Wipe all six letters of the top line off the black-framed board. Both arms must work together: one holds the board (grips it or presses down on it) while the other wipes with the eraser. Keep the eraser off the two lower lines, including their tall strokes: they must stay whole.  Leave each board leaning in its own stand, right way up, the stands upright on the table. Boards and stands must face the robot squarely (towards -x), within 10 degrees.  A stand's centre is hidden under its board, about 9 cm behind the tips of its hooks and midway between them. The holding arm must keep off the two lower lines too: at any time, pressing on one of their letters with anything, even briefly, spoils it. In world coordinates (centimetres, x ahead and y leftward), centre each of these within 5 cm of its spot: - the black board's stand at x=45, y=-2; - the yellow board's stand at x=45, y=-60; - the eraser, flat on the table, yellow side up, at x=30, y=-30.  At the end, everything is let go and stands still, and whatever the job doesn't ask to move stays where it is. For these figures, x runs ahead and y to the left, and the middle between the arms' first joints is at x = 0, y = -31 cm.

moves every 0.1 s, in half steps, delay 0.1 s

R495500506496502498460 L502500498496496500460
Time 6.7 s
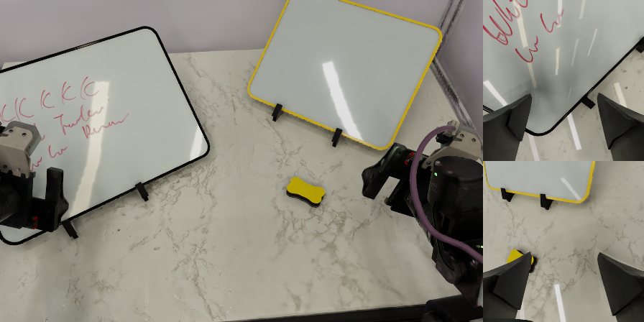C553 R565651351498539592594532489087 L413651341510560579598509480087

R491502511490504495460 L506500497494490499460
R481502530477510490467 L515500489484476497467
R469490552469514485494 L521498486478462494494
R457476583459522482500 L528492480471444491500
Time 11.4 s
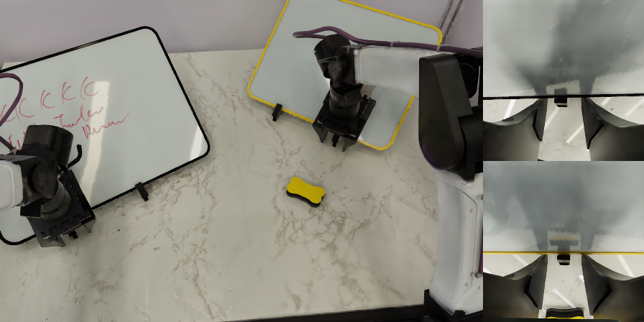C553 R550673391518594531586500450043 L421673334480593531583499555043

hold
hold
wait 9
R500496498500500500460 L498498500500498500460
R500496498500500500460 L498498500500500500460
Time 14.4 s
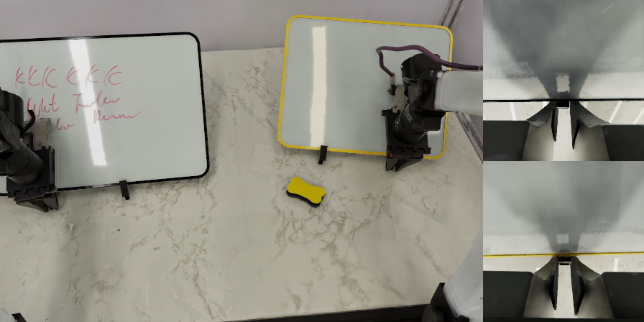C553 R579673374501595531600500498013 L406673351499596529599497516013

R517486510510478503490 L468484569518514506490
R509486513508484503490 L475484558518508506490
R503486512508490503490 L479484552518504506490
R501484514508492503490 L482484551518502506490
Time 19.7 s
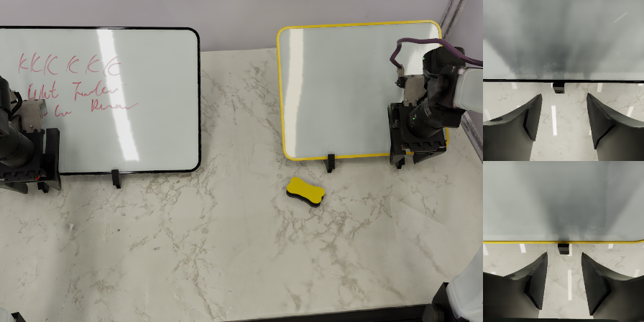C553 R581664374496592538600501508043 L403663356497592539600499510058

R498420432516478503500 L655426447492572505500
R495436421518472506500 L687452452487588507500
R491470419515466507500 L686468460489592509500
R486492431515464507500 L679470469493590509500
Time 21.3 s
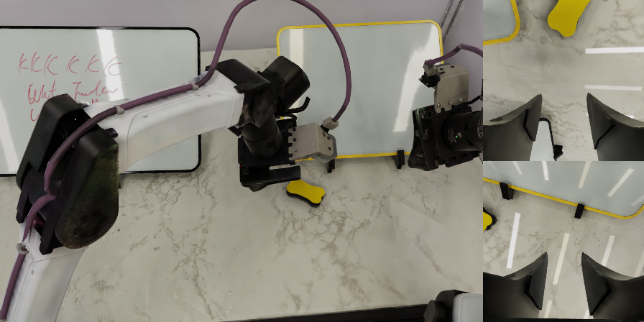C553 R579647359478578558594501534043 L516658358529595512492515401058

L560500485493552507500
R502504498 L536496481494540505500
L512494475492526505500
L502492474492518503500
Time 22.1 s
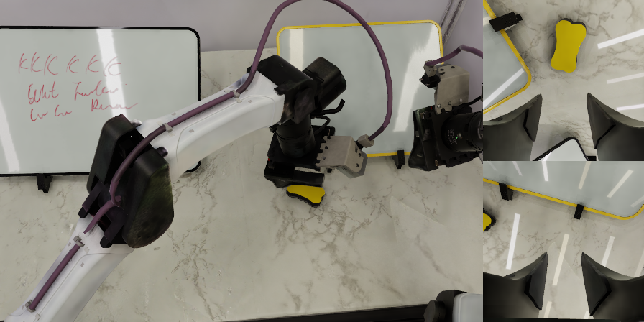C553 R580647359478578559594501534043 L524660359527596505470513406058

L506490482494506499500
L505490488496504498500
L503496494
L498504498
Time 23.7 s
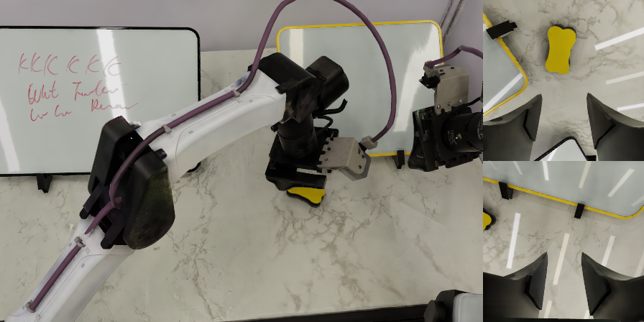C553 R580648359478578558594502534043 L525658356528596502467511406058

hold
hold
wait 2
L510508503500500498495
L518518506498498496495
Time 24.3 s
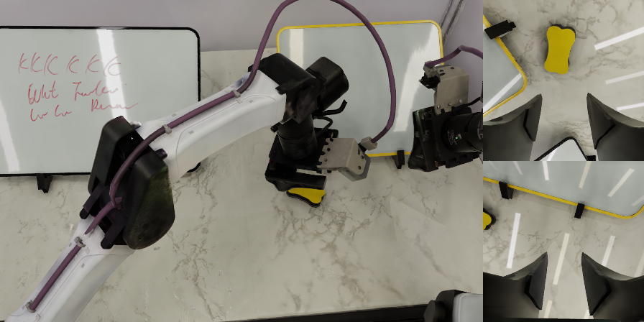C553 R580648359478578558594502534043 L525658356528596502467511406058

L533542509495496494500
L549560510493496491500
L555560511495496490500
L552550506497496488500
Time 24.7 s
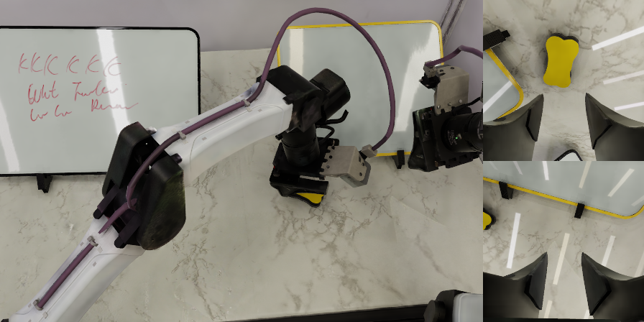C553 R580648359478578558594502534043 L528670358527596499468508405054

L540526499499498490500
L538504499501498488500
L534496499503500488500
L528496496501500490500
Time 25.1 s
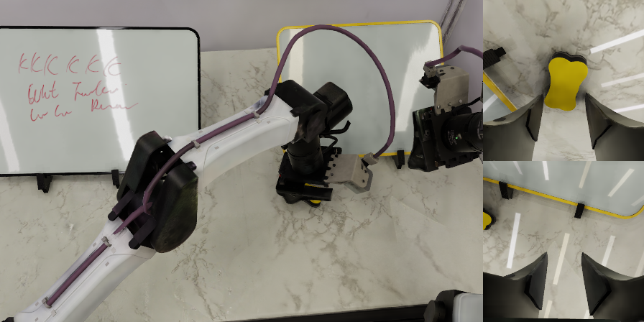C553 R580648359478578558594502534043 L530674359528596498470507405054

L526498496501500492500
L523498494501500494500
L517498491
L517498491
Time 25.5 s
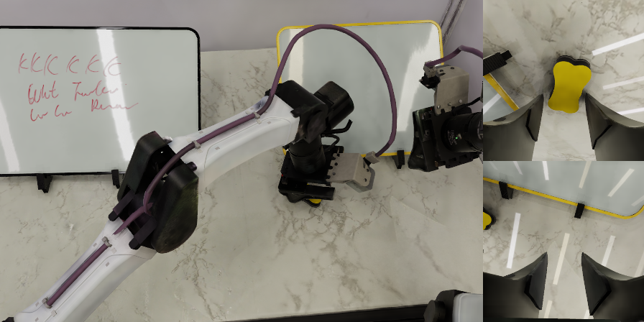C553 R580648359478578558594502534043 L531674359530595500470509405054

L517498493
L515498493
L510498497
hold
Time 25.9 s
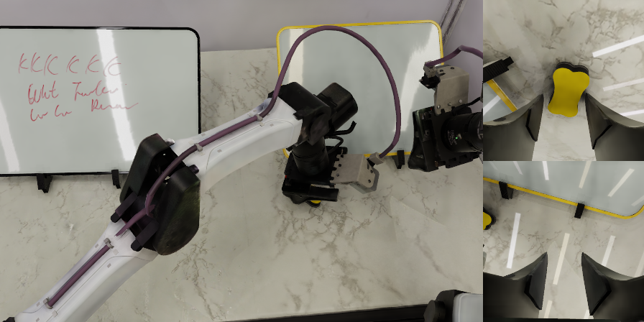C553 R580648359478578558594502534043 L534674358531595500470509405054

hold
hold
L496500502
L496500502
L496500502
L496500502
L496500502
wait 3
R500500502500500500460 L498500502500500500460
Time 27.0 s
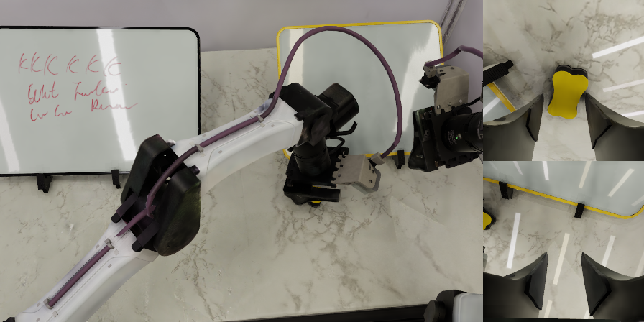C553 R580648359478578558594502534043 L534674358532595499470509405054

R500500502500500500460 L498500500500500500460
R500500502500500500469 L498498502500500500460
L498498500500500500471
L498498500500500500471
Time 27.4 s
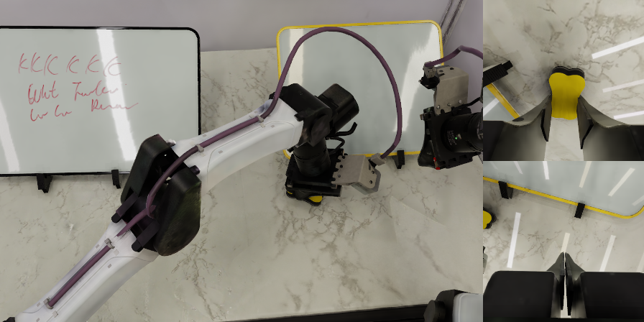C553 R580648359477578558594502534000 L534674358532595499470509405030

L498498500500500500471
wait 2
L498484500
L496470500
L479434508500490496490
L463400515499480494490
R486498501502498500500 L421372529499454486490
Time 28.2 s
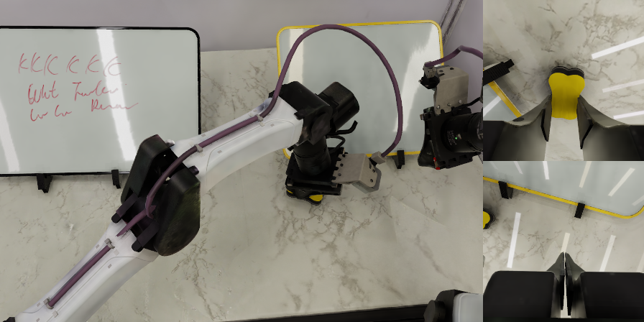C553 R580648359477578558594502534000 L533673358532595498471508405030

R472498500504494500500 L383338548502434478490
R432502496508488503500 L356326564507414468490
R398504491512482503500 L362320590518404457490
R357508486516478505500 L365354593522400456490
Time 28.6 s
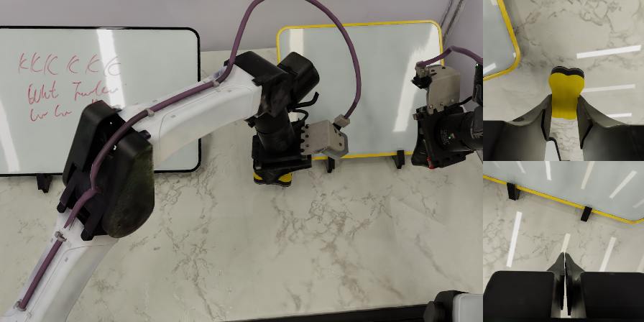C553 R572648359473577557591502541000 L511655363536593508506506400030

R335510484519476508500 L364388587520400460490
R324508491521478512500 L362412582519400464490
R321508499521482514500 L360412588523398464490
R323504507523484514500 L357406598531396467490
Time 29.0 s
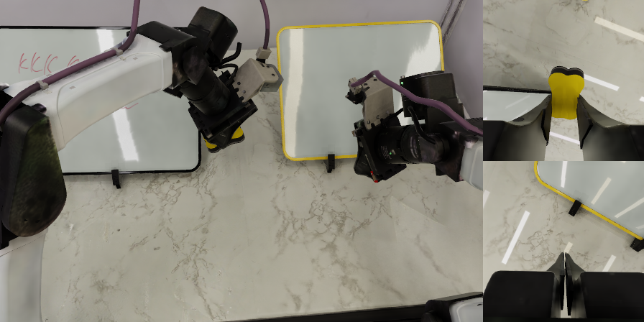C553 R543650354458572555581502559000 L487645373540586530553505415030

R320506512521486516500 L354400606535396467490
R320508516519488516500 L355400616541396471490
R317500522521488518500 L353406622542396474490
R310480534522490520500 L363416625542400480490
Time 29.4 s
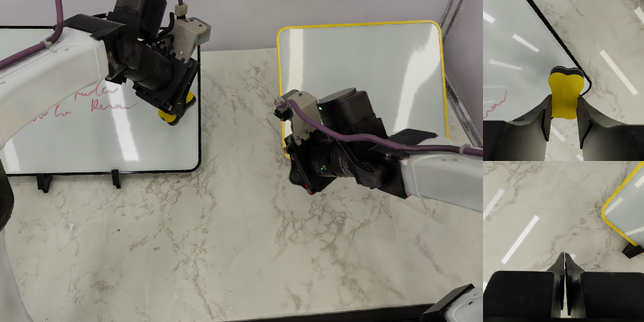C553 R515656351448570549570502571000 L465636387529577557587504451029

R300462543526488524500 L371422625544404484490
R297456547524490524500 L395430619541416490490
R301460545522490524500 L415436619539428493490
R305464547516492519500 L439444601532444497490
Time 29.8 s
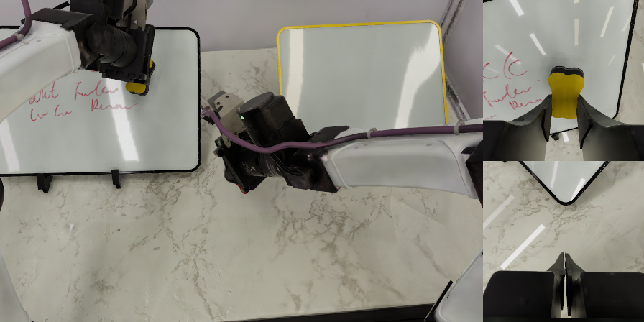C553 R484655355438562547561502579000 L449632401507568573599503488029

R307466547515494517500 L451450578526458500490
R309468552511494515500 L463452551522470500490
R315476546509494511500 L473450536520480502490
R342492540504496504500 L477452528518484502490
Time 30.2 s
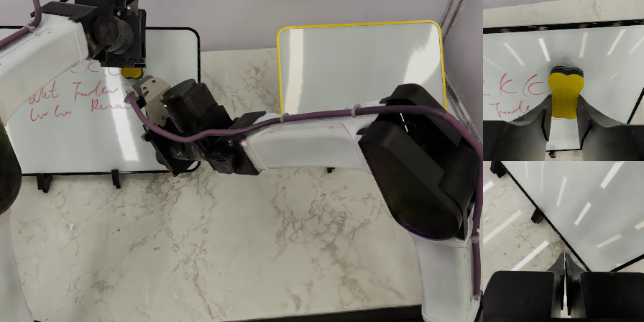C553 R452651363429553546556502583000 L446631407497564576600503501029

R367506535502496500500 L480454526518486502490
R401520532 L480454526518488502490
R423526531499500494500 L482454525516488501490
R447536528497502494500 L484458523514490501490
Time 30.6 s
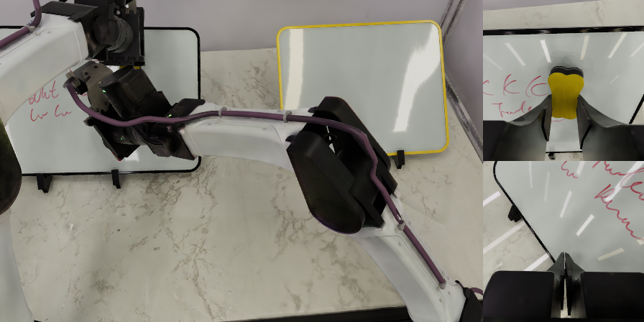C553 R432651370426550545553502585000 L444630409495562578600504504029

R462542523497502494500 L488468517510494501490
R479554512497502492500 L493488507506496501490
R487560507499502494500 L496506500
R496564500 L500512496
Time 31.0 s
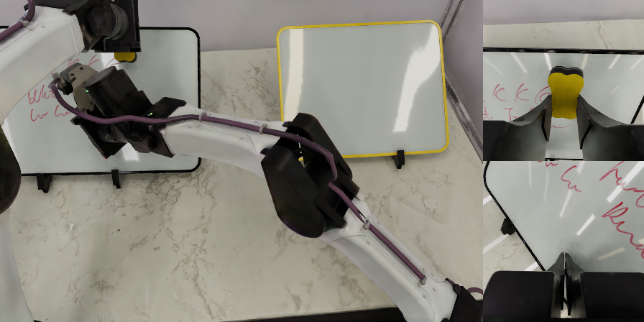C553 R426658374427552544553502585000 L443624411492557582600503508029

R500560498 L501514494
R508570495 L503514494
R519586492 L503514494
R527590490497504492500 L503514494
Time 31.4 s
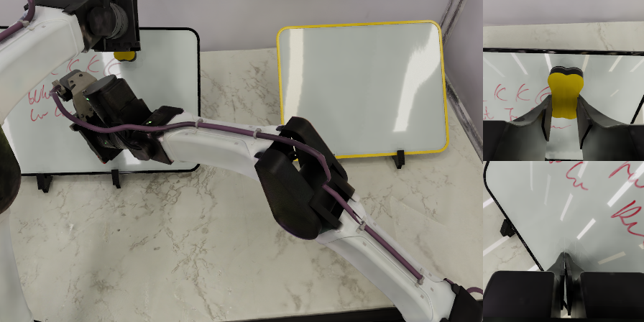C553 R423659373424547545552502586000 L443624411492557582600503508029

R535590489495506486500 L501512494
R539588493492506481500 L502508496
R539588493492506479500 L502502498
R539588493490506477500
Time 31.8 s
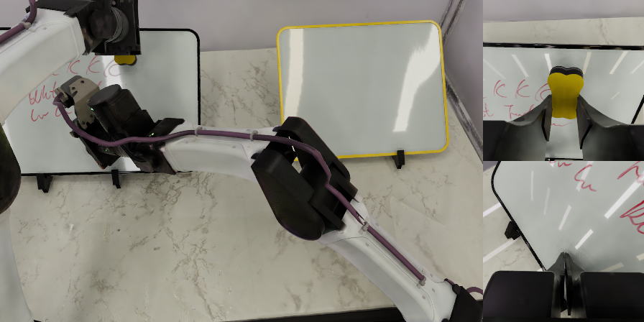C553 R423660372422543545551503586000 L443626411492558581600504508029

R541588495490506477500
R541588495490506477500
R541588495490506477500
R541588495490506477500
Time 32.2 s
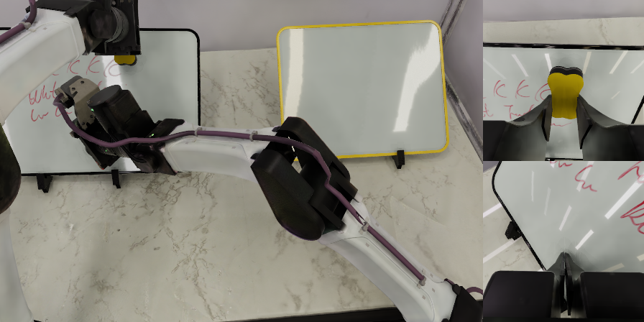C553 R423660372421543545551503586000 L443626411492558581600504508029

R541588495490508477500
R541588495490508477500 L502508504
R543588496490508475500 L503518510500504500490
R543588496490508475500 L502538524
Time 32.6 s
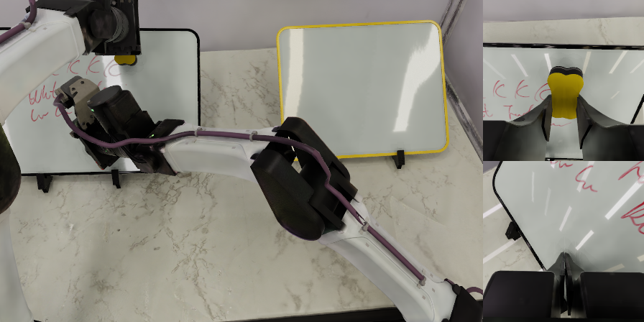C553 R423660372421542545551503586000 L443626411492558581600503507029

R543588496490508475500 L501558536500506500490
R543588496490508475500 L487558535
R543588496490508475500 L472546528
R543588496490508475500 L451520514
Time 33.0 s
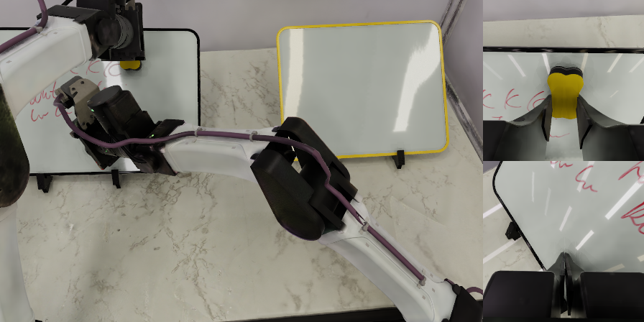C553 R423660372421542545551503586000 L442634415494560580600502506029

R543588496490508475500 L439502509
R543588496490508475500 L415502503
R543588496490508475500 L396500499501500506490
R543588496490506475500 L372500495499498508490
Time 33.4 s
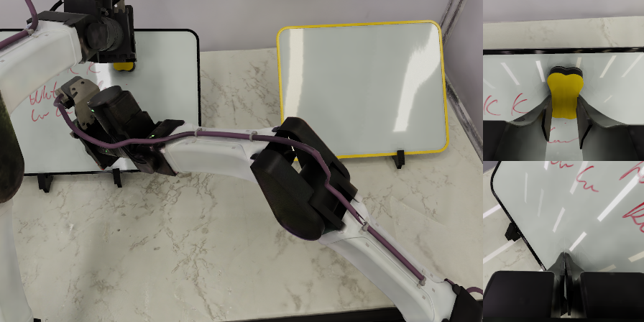C553 R423660372421542545551503586000 L437634417498558582600498503029

R541586495490506477500 L360504490497496510490
R541586495490506477500 L365506488497498510490
R541584495490506477500 L371510485495500512490
R539582495490506477500 L373514485495502512490
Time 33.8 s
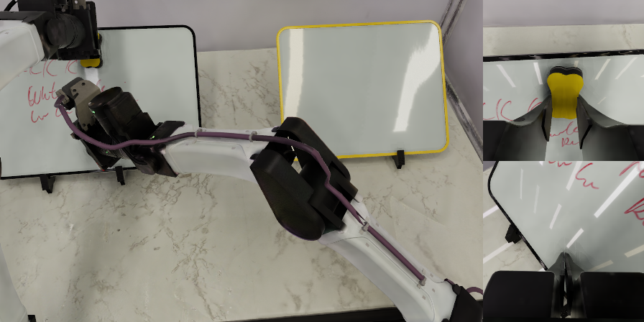C553 R423660372421542545551503586000 L418632417497557582600498506029

R541582495490506475500 L375514485495502510490
R539582495488506475500 L371516485495500512490
R539582495488506475500 L371518487493500511490
R541580495488506475500 L382520490493500511490
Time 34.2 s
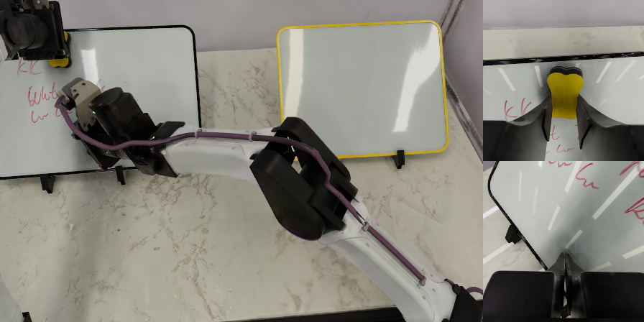C553 R423660372421542545551503586000 L404631415498556583600497504029

R539580495488506475500 L390524492493498511490
R539580495488506475500 L424528495491500509490
R539580495490506475500 L450534498489502507490
R539580495490506475500 L466536497489502507490
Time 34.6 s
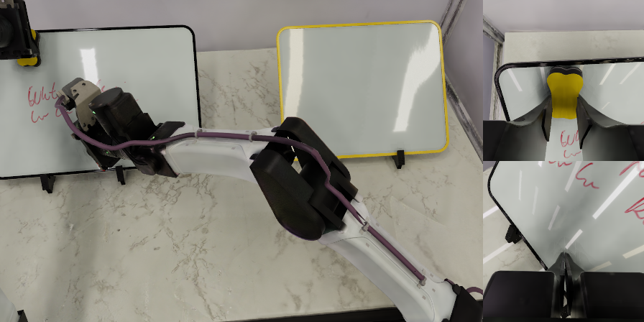C553 R423660372421542545551503586000 L392630415496555584600499505029

R539580495490506475500 L466536497489502507490
R539580495488506475500 L466528493491500507490
R539580495488506475500 L467524489491498507490
R539580495488506475500 L470508477491496509490
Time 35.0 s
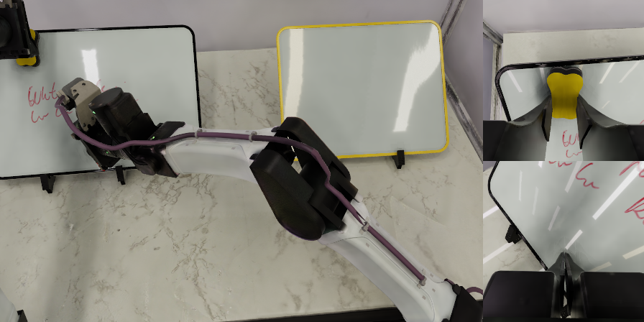C553 R423660372421542545551503586000 L392630415498555584600498503029

R539580495490506475500 L473492464489496509490
R536570497488506475500 L477466446489496509490
R534560499488506475500 L482442426489496507490
R530540499488506475500 L505424414493496507490
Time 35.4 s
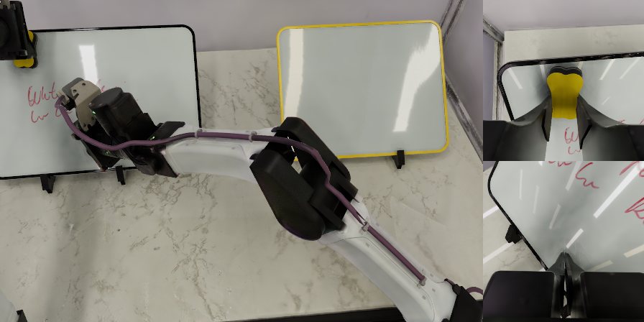C553 R423660372422543545551503586000 L390630412497558582600499504029

R526520502490506477500 L534412411497498506490
R522500502492506479500 L562418413499500506490
R514478503495506486500 L573428418
R508456501499506492500 L580450429
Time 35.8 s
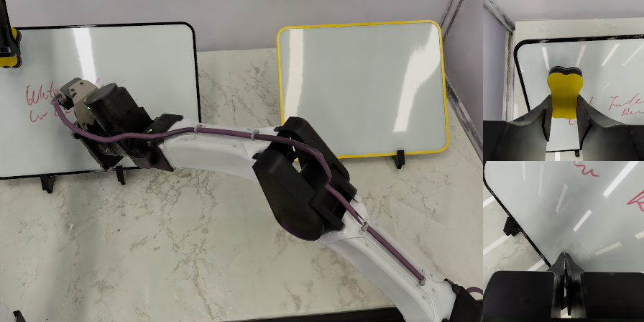C553 R426662371427552543552502585000 L394618400494557582600502506029

R500434498 L574464436
R496428498 L549476450
R494422497504502504500 L532482461
R494430499503502506500 L516488473
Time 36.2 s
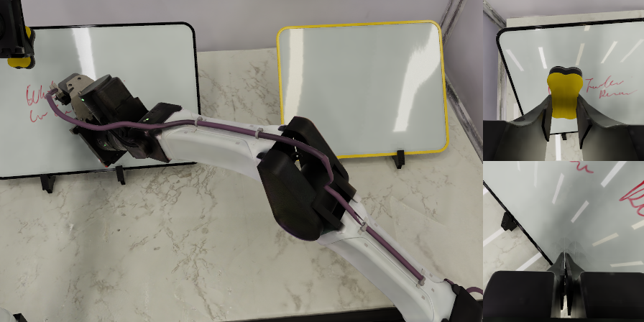C553 R427659371430556544553501585000 L403613393495558582600502504029

R492436499505502508500 L510492479
R490444501505502510500 L510492483
R488446501505502510500 L509490485
R488444501507502511500 L509488487
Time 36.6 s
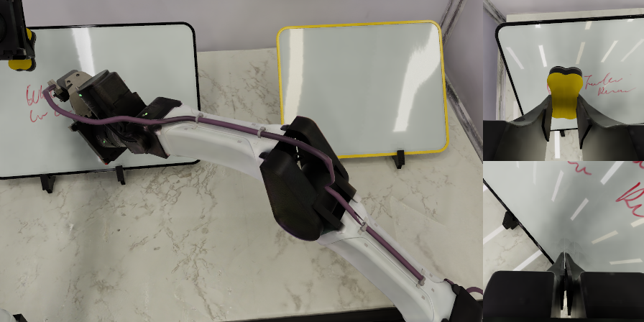C553 R428658371431558543553501585000 L403614393494559581600502506029

R486444503507502513500 L509486487
R486444503507502513500 L509486489
R486446501507500513500 L507490491
R486448501505500510500 L502496496
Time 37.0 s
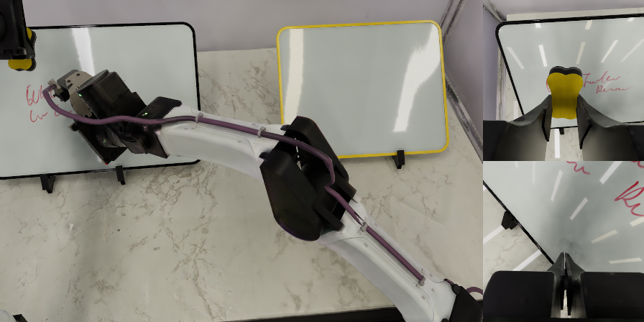C553 R428657371431557544554501584000 L405612391494558581600503506029

R488454501505500510500 L500504498
R492458503505500508500 L498506502
R498476502 L498506502
R500494502 L498506502
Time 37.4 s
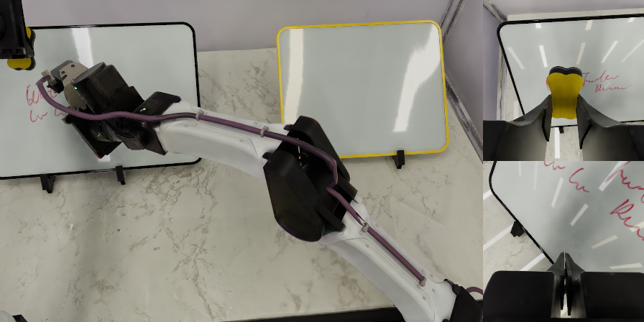C553 R426650371428553545554501584000 L405612390494558581600503506029

R502508502 L500506502
R502516500 L498504502
R502518500 L498504504
R502518500 L500502504
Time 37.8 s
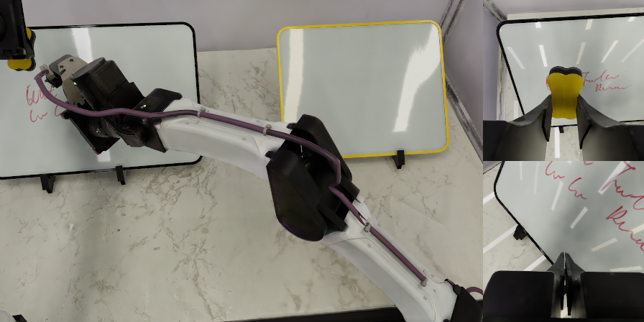C553 R426649371428552546554501584000 L405612390494558581600503506029

R502516500 L500502504
R502516500 L500502504
R502516500 L500502504
R502516500
R502516500
R502514500
R502514500
R502514500
R502514500
R502514500 L500496502
R502514500 L500494500
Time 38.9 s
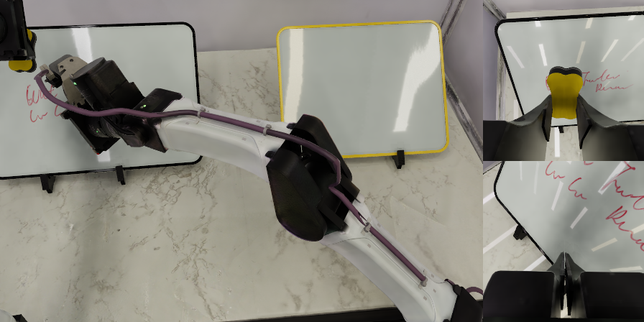C553 R426649371428552546554501584000 L405613391494559581600503506028

R510508499 L500494502
R518502498 L500494500
R543490492 L500496500
R563464487 L500496500
R592420482503502506500 L498496500
R609374489509504517500 L500496500
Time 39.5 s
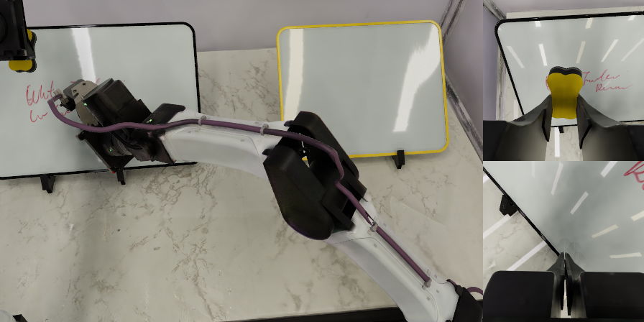C553 R436661366435563542554500584000 L405613391494559581600503506028

R638368488512508521500 L498496500
R660388484512510519500 L498496500
R677426477509512515500 L498496500
R681454474507514511500 L498496500
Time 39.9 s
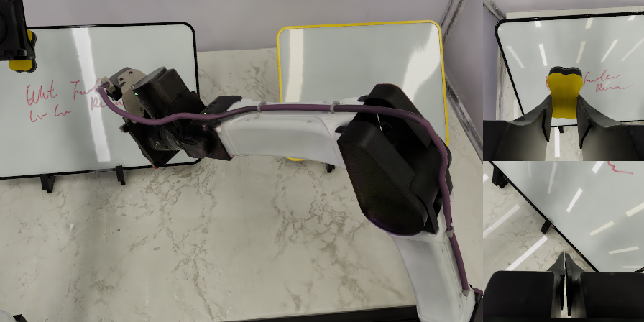C553 R461649362436560548560500580000 L405613391494559581600503506028

R685468476505520508500 L500496500
R686472480505524508500 L500496502
R690470484505530508500 L500496500
R692470489505534508500 L498496500
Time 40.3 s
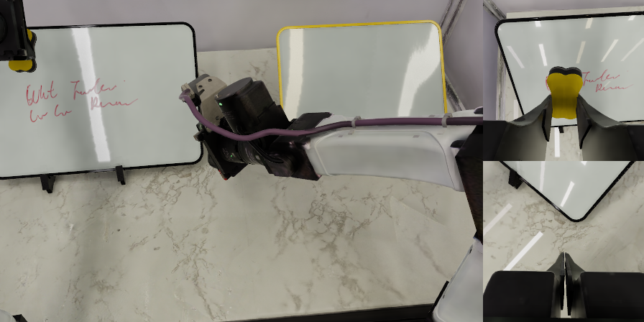C553 R492648357442561555569500572000 L405613391494559581600503506028

R696478491503538506500
R698486489502540504500
R702500483498542502500
R707512476492542499500
